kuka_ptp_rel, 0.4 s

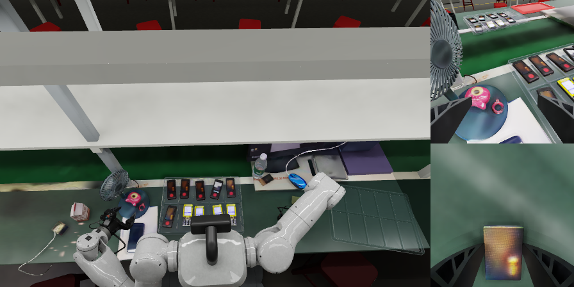R joints 27 -42 -113 -114 92 -2 -6, 157 -418 15, 0 0 -100, 59 -81 0, 43. L joints 121 -79 -153 -120 2 28 -83, 261 415 216, 76 -31 -57, -39 -92 -1, 90. Camera -135 3 1391, 55 -4 -83, -6 -100 1

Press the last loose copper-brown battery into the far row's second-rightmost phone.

R: PTP_REL {A1 4.60, A2 -1.69, A3 -3.69, A4 -2.71, A5 0.10, A6 -0.35, A7 0.85}
R: GRIP(32.2)
